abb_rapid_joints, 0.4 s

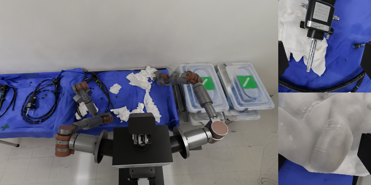R joints -6 85 -47 -49 38 21 14, 728 -198 52, 73 26 -63, 61 17 77, 71. L joints -121 -106 72 -120 31 128 -21, 452 465 144, 24 3 -97, 66 -74 14, 72. Camera -174 22 1321, 49 -3 -87, -5 -100 0
T_ROB_R: MoveAbsJ [-6.0,84.6,-47.3,-49.4,38.4,20.6,14.0], vmax, fine, tool0;
T_ROB_R: g_MoveTo 71.4;
T_ROB_L: MoveAbsJ [-121.4,-106.4,72.1,-119.7,30.6,127.7,-21.1], vmax, fine, tool0;
T_ROB_L: g_MoveTo 72.0;

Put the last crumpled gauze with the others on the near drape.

T_ROB_R: MoveAbsJ [-7.0,82.0,-42.1,-52.4,28.8,24.1,18.8], vmax, fine, tool0;
T_ROB_R: g_MoveTo 71.9;
T_ROB_L: MoveAbsJ [-121.2,-106.7,72.3,-119.9,30.8,127.7,-21.2], vmax, fine, tool0;
